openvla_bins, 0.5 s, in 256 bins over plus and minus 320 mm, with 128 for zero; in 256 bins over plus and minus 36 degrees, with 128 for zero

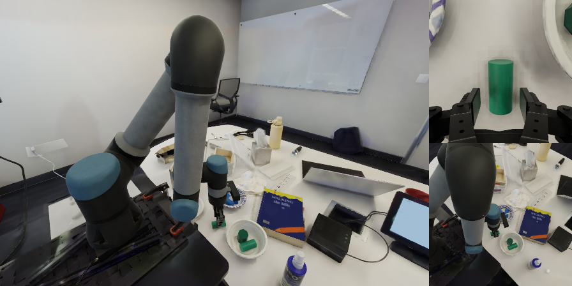R 14 326 716, 1 89 45, 22 44 -87, 40. Camera 663, -2 -89 -45

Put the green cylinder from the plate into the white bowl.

128 134 131 128 128 128 120
